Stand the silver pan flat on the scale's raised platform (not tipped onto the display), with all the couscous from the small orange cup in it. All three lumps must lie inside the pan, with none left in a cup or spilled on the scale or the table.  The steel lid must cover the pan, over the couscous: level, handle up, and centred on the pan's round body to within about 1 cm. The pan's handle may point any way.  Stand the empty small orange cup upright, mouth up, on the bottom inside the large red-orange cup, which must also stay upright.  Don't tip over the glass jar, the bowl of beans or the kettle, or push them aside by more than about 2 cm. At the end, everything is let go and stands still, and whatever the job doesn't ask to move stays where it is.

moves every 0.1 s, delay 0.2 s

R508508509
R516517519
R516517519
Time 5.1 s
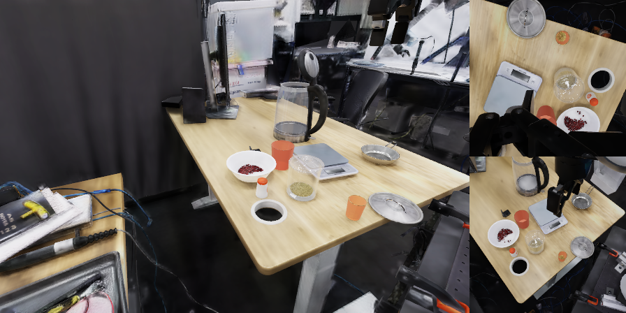C529 R571511368501600498422499437089e650427280

R521521527
R524523531501500500500
R527525536
R521520528
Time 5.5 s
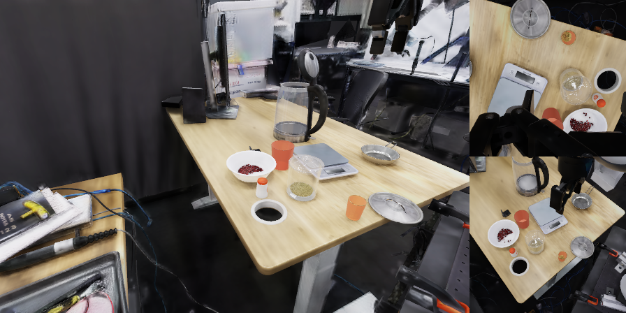C529 R575516373500600497421498438089e649427282

R521520529500505499500
R521521531500510498500
R523522534500513498500
R525524538499516497500
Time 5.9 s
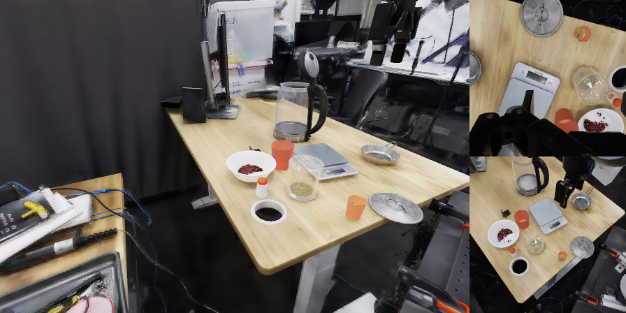C529 R581522380500600496419498441089e646425286

R526524540499518497500
R524522540499518497500
R524521542498519497460
R524522542498519497460
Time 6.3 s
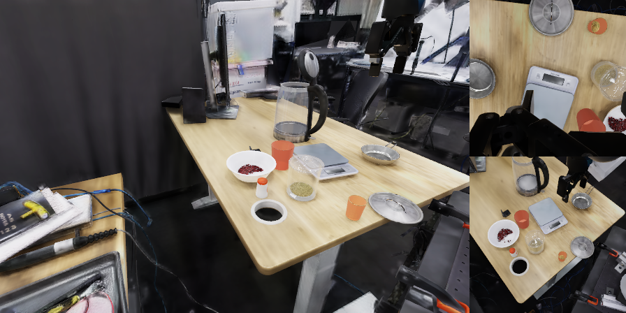C529 R588529389500600494412497453089e642424292

R523521541498519497462
R523522541498519497472
R523522542498520498482
R521521540498519499491
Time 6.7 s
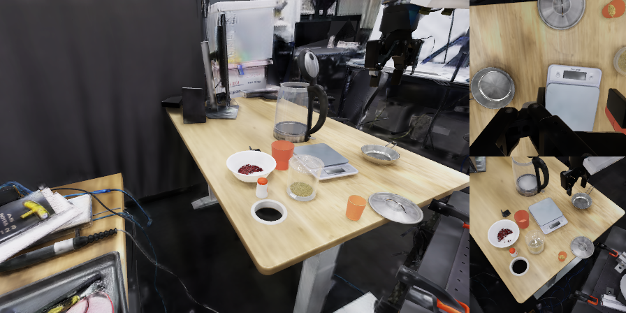C529 R595535399501600492405498470062e636423301

R521522540498520499500
R521523540497520500500
R520523539497519500500
R521524540497520501500
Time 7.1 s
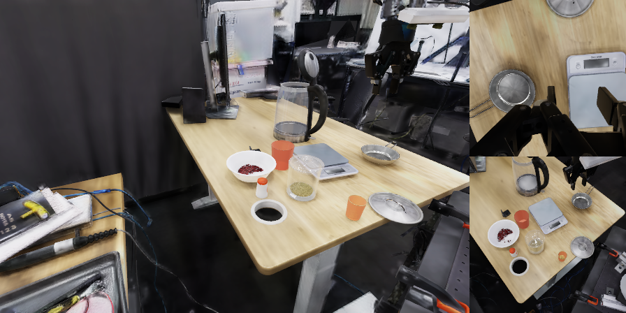C529 R603541409501599490401500487048e632424311

R522525540497520501500
R521524538497520500500
R523525538497520500500
R524525539498520500500
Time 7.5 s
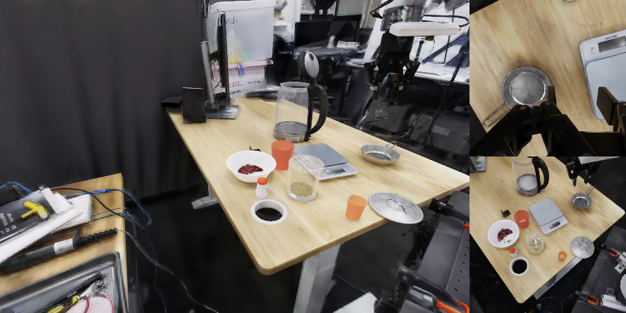C529 R610548418499599486400500505048e628426322

R523525537498520501500
R525526537498520501500
R526527537498520501500
R525526535498519501500
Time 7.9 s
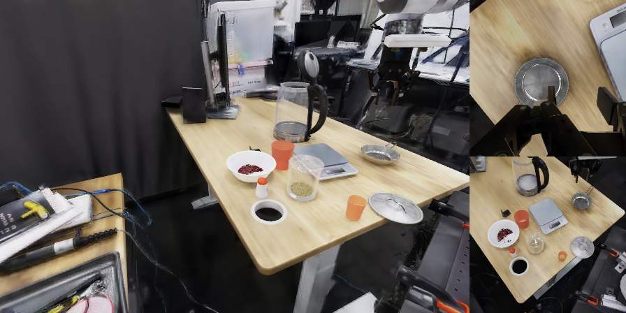C529 R618555427496599484403500523048e625430333

R526527534498520501500
R528529533497520501500
R527528531497520501500
R529530528497520502500
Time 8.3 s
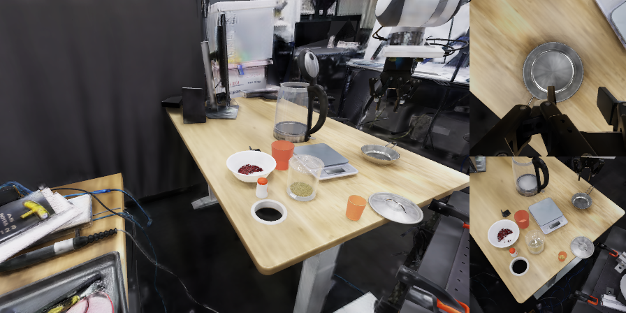C529 R626563435493598483408500540048e624436344

R530531526497520502500
R529530523497519502500
R529532518497520502500
R527532514497519502500
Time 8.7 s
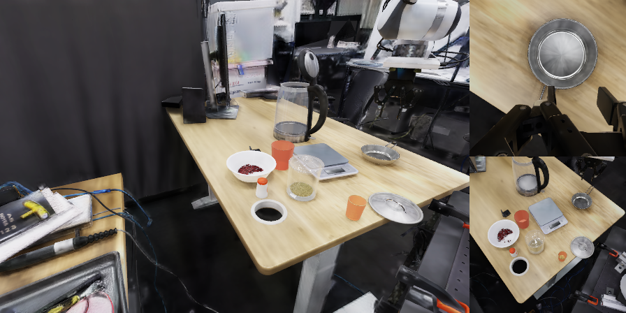C529 R635571442489598483417500556048e625443353

R524530511498518502500
R518524510499514502500
R512521508499512502500
R506519506500510501500
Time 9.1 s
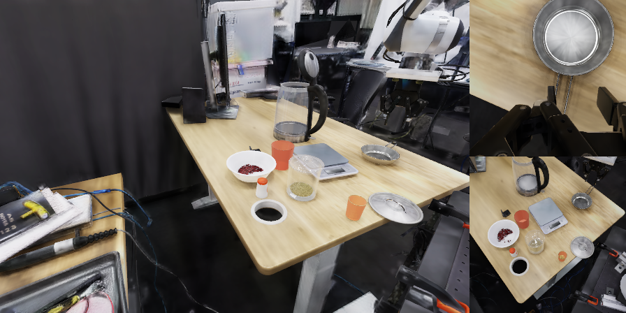C529 R643581444484597482427501569048e627449360

R503517505500509501500
R501515504500508501500
R501513503500507501500
R502511504501506501500
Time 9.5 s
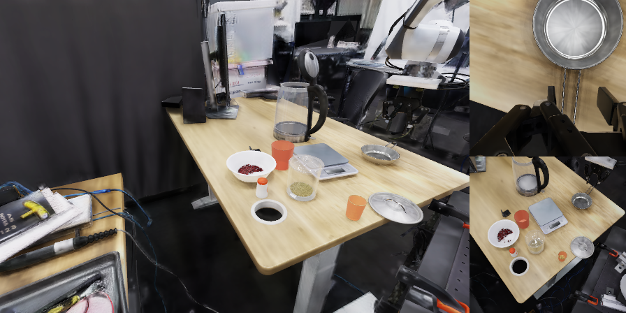C529 R646586444482597482433501574048e628452363

R502511504501506501500
R502511503501506501500
R501510503500506501500
R500507503501505501500
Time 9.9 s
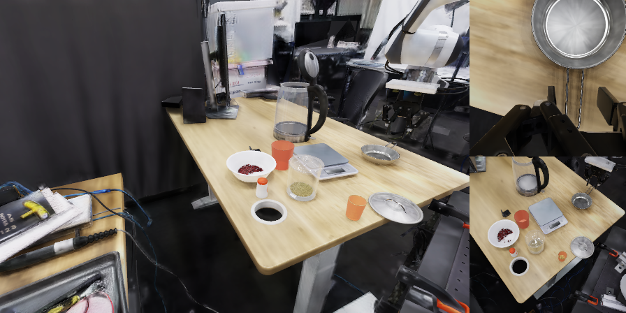C529 R647589444482597483436501576048e628454364

R499504504501504502500
R498502504501503502500
R498501504501503502500
R498501504501503501500
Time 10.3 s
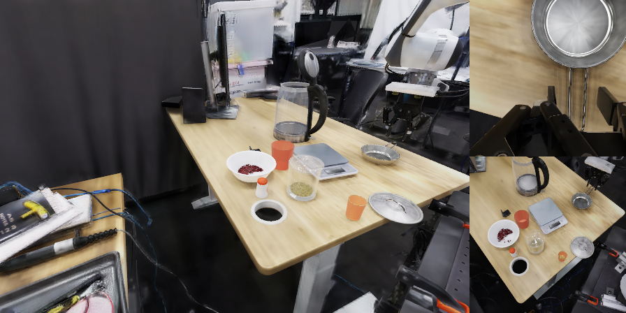C529 R647591444481597483437502578048e628455365

R499501504
R499501503
R499501502
hold
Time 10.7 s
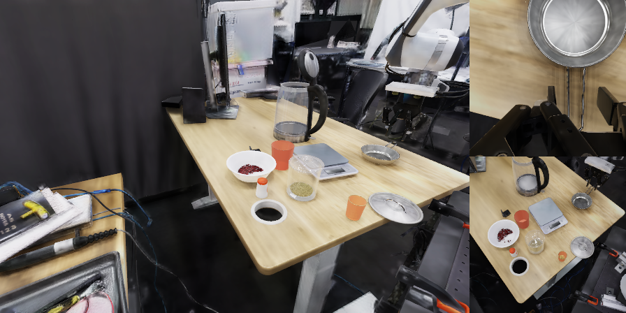C529 R647591444480597484439500579048e629455365

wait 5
R499508500500499500500
R498516501
R497522501500498500500
R496526502
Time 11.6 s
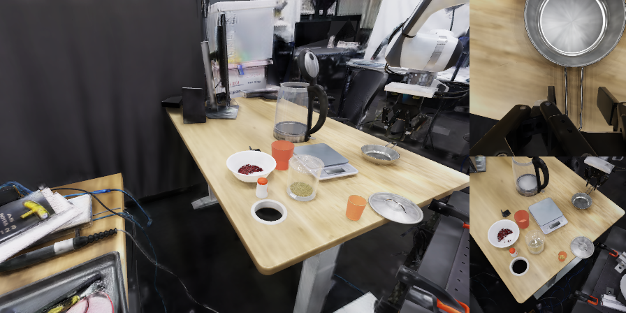C529 R646592445480597484439500580048e629455366

R497523499
R497519496
R499511497
R500505498501497501500
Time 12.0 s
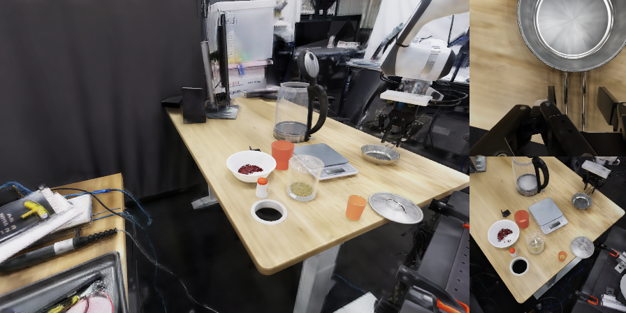C529 R645599445480597484439501580048e628459368

R501500499501497501500
R501498499501497502500
R501498499501497502460
R501498499501497502460
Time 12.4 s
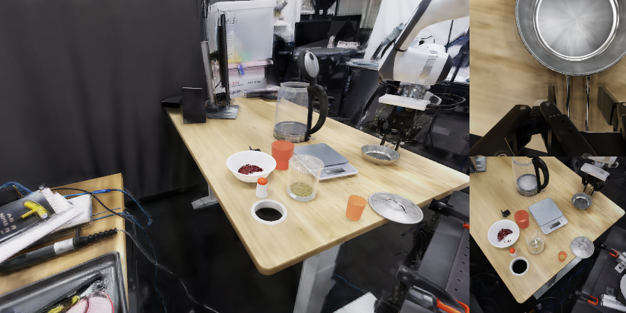C529 R645602444481597484440501580048e628460369

R500498499500498501460
R499498499500498501465
R498498498500499501475
R498498498500499500477
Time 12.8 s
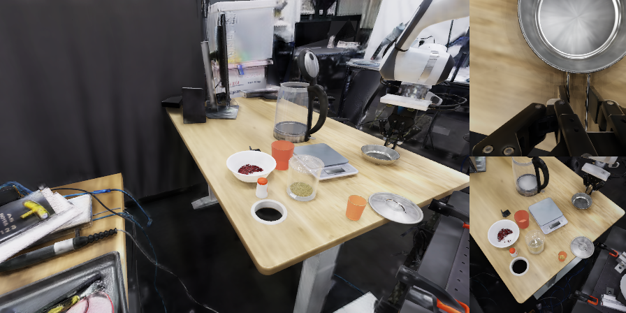C529 R645601444480597484438500579024e628460369

R499499498500500500477
R499499498499500500477
R499499498
R499499498
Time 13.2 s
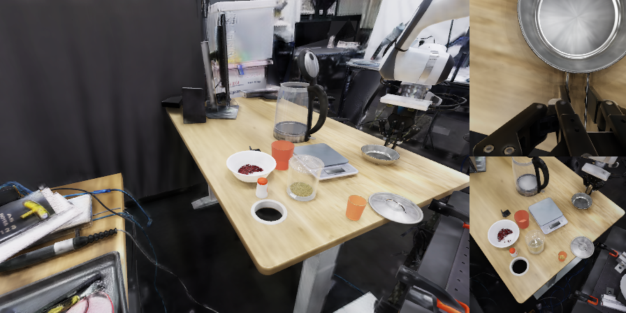C529 R645601444480597484437500578023e628460369

R499498498
R499498498
R499488498
R499477499
R486471502500501500490
R474470504500502499490
R464472504499504498490
R457479497498508498490
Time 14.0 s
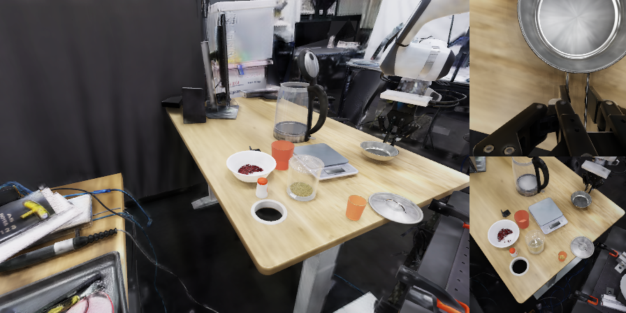C529 R643597446478596485437498578023e628458368

R455484490498512497490
R455487485498516498490
R468491486499514498490
R470491486500515498490
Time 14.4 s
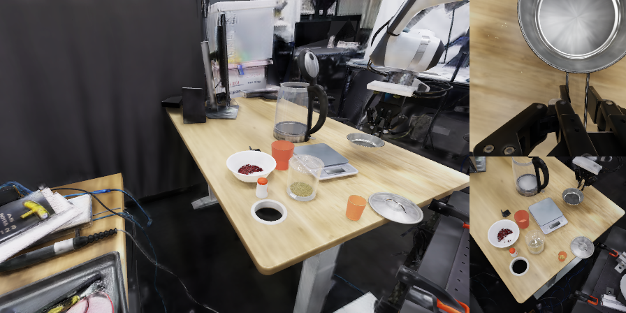C529 R630591447477596485442499581023e624454364

R469492485501517498490
R463492483501519498490
R470493485501515498490
R468493483501515498490
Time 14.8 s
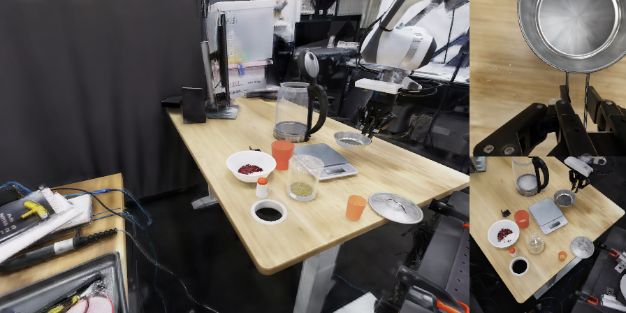C529 R619589443476596486452500588023e620451360

R467494482502516498490
R463494480502519498490
R471495483502515498490
R473499483501514498490
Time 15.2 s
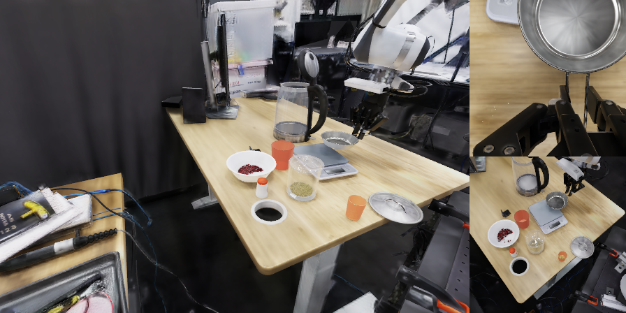C529 R608587439474596489464501593023e616447356

R477503485501514498490
R480506486501513498490
R483507488502512498490
R485505490502511498490
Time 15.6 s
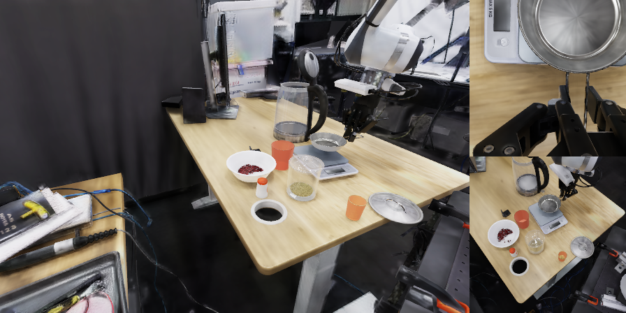C529 R598588434474596492475501597023e613445352

R491502494502509499490
R497503497502506499490
R501504500502505499490
R503506501502504499490
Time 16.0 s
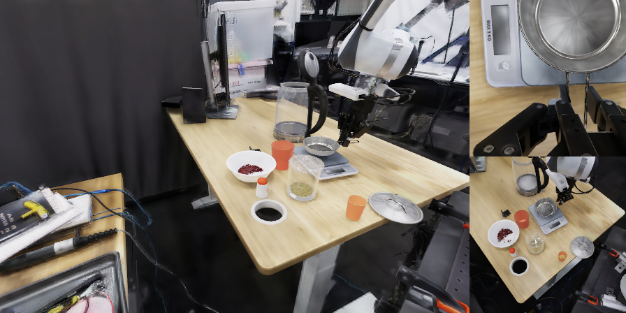C529 R593590431474596494481501598023e611445351

R503509502501504499490
R502509503501503499490
R503511504502503498490
R503512504502502498490
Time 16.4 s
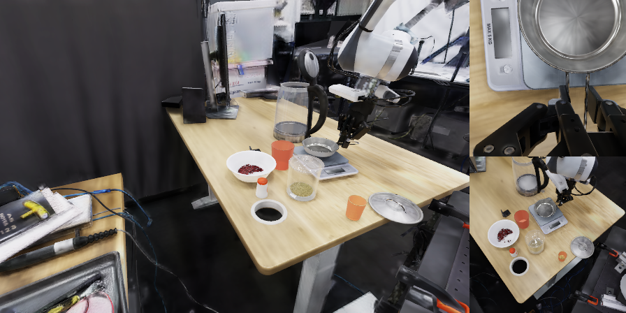C529 R593591430473596494483501599023e611445351

R503511505502502498490
R504509505502502499490
R504507506502502499490
R504505506
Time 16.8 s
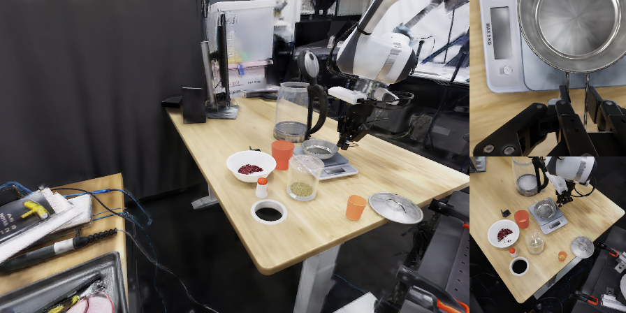C529 R593593429474596494483502599023e610445352

R504505506
R504505506
R503505505
R502504503
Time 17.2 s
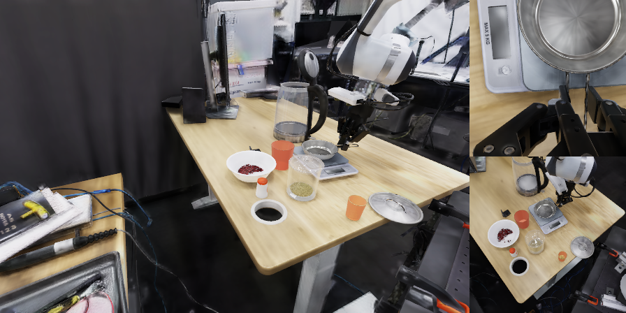C529 R593593430474596495484501599023e610446352

R501502502
R500500502
R499499502
R499499502
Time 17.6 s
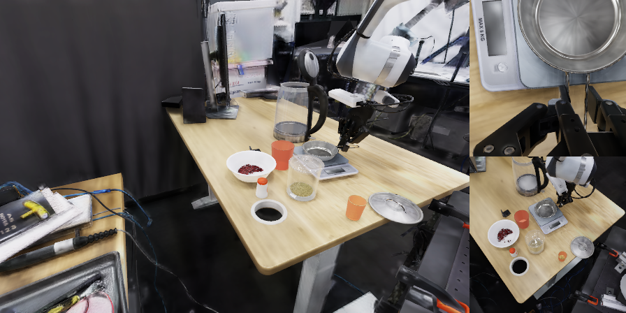C529 R594594430475597496485500599023e610446353

hold
hold
hold
hold
hold
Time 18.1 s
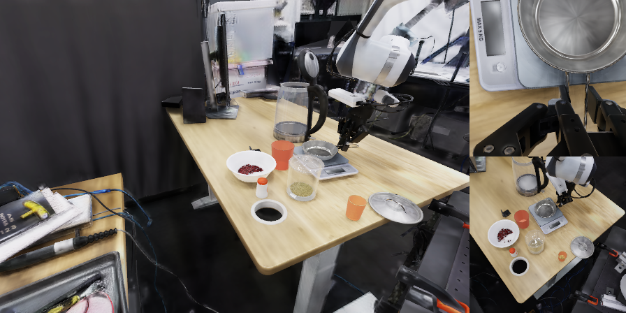C529 R594594431475597496485500599023e610446353

hold
R500500499499500500522
R500500499499500500522
R500500499499500500522
R500500499499500500514
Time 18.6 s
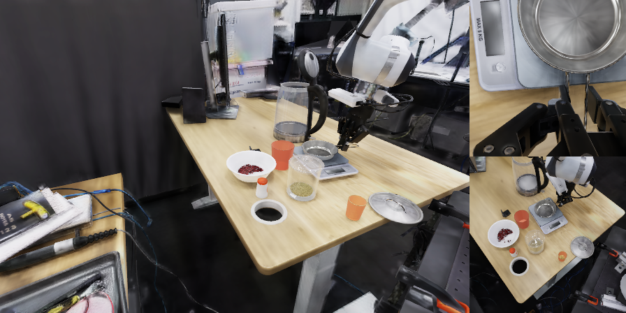C529 R593594431475597496485500599028e610446353

R500501499499500500505
hold
hold
hold
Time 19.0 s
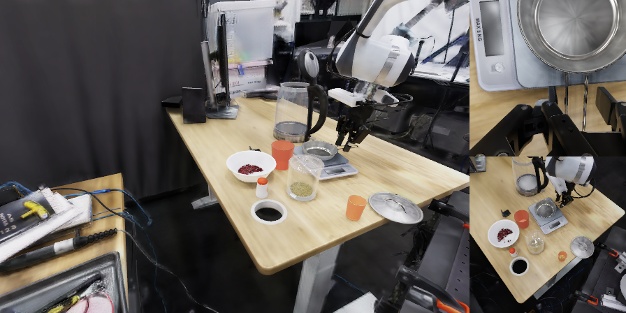C529 R593594431475597496485500599046e610446353

hold
hold
hold
hold
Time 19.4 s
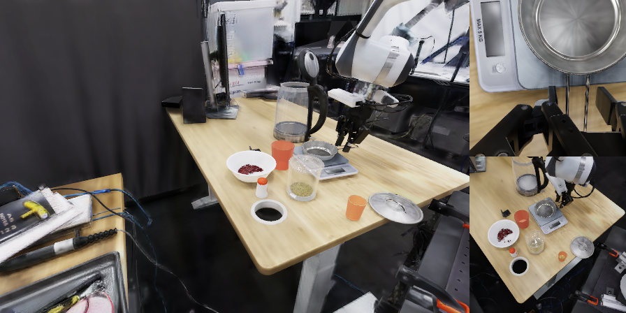C529 R593594431474597496485500599046e610446353

R504488500
R507477500
R506464489499495504500
R505454476498490509500
R499455461497486513500
R498461449497483515500
